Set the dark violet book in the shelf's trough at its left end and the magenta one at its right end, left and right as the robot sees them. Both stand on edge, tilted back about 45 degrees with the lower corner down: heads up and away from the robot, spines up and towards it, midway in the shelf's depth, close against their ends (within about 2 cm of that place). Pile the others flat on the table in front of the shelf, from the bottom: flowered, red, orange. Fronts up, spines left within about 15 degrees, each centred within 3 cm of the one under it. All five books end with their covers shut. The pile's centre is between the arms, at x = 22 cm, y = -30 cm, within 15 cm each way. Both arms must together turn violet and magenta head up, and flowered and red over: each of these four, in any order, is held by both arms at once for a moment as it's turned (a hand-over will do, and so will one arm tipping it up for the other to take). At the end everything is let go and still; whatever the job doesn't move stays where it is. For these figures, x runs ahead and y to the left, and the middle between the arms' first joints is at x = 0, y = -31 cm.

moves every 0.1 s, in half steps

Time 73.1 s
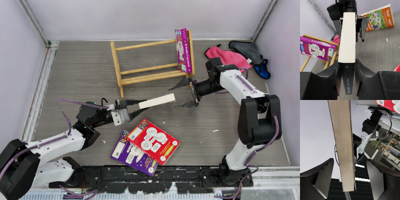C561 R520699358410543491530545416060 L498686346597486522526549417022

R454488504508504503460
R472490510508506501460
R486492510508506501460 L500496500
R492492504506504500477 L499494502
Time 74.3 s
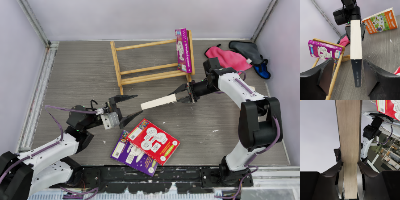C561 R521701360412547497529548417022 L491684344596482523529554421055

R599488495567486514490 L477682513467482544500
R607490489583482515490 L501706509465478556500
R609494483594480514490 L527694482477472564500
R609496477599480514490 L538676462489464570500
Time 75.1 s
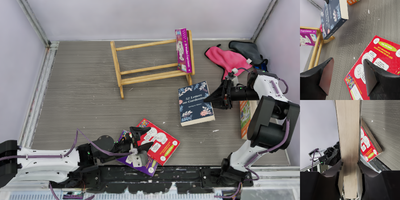C561 R557708360413543524538590477022 L502709320593516534515568428055

R537482485558494515490 L419608458558444593500
R520476490545496517490 L413610477566446598500
R504472493529498520490 L424598506565452589500
R495470496518500521490 L436584521562458580500
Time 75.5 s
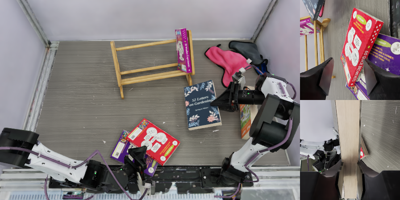C561 R562709358413540528541591498022 L497722310579535550497584446055

R492468499510504522490 L446556529548468558500
R489466501506506521490 L460534525537476542500
R489466501503506522490 L468518519527484528500
R489466501501506522490 L473514516518488521500
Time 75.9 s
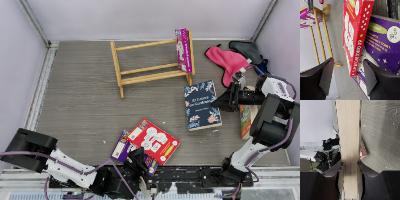C561 R562709358412538528540592502022 L493728312566539564485591460055

R489468501501506522490 L476512515515490520500
R491474503501506517490 L479512514513492519500
R494480504500506513490 L479514512513492519500
R497488503499504508490 L479514512513494519500
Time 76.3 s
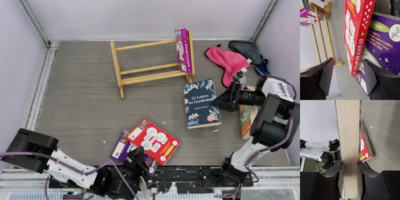C561 R561706358410531530533594501022 L492728313565538566485591462055

R499494502 L480514510511494518500
L483510507508496515500
L488508504505498510500
L493506502502500507500
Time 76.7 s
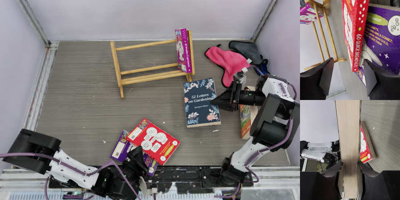C561 R561705358410529531531595501022 L491729314561539569480592465055

L496506501
L498504499
hold
hold
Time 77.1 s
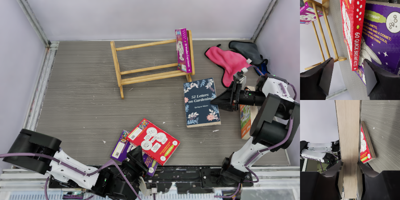C561 R561705358410529531531595501022 L490730314560540569478591466055

hold
L506506502501500496500
L510512508
L520516515504502493500
L525516525507502492500
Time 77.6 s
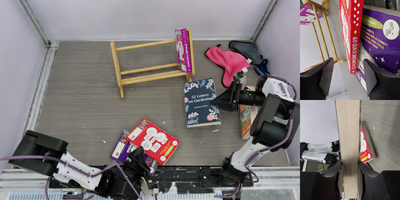C561 R561705358410529531531595501022 L492732314560539570479592467055

L530510535506504494500
L535504539504506495500
L539494536502508494500
L540494532500510494500
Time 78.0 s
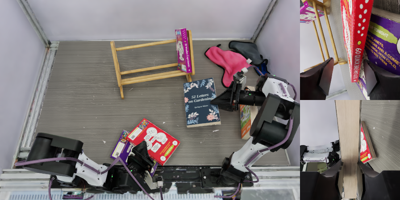C561 R561705358410529531531595501022 L495733321559536572481593469055

L535496520499510496500
L532496513499510496500
L527498503499510497491
L522500499499510497491
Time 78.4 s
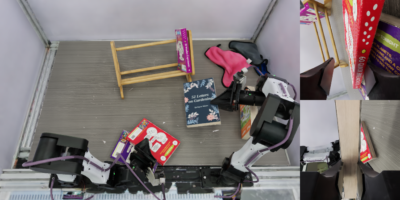C561 R561705358410529531531595501022 L497734323559536572481593469050

L520498498497508497475
L517496499497508495481
R499500504503500497490 L516482501497506495460
R498500506505500497490 L515470501500506494471
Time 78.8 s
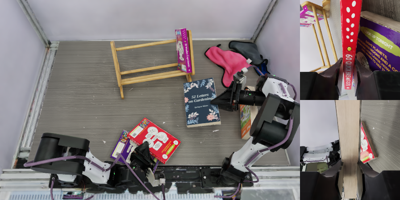C561 R561705358410530531532595501022 L498735323560537571479593469017

R495494522520500492490 L506440502500504494482
R491488535534500486490 L497412501500504494484
R483482551552500477490 L490390505496500488484
R473474561566500471490 L489384507493498483484
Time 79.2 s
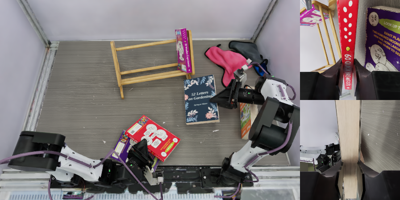C561 R560705362412531536538592512022 L496724323562536570482593468016

R470478558570502473490 L493412515488492479490
R474486553571506475490 L497444520482488477490
R473506537558508485490 L508466526475486473490
R468518525549506493490 L517468525472484463490
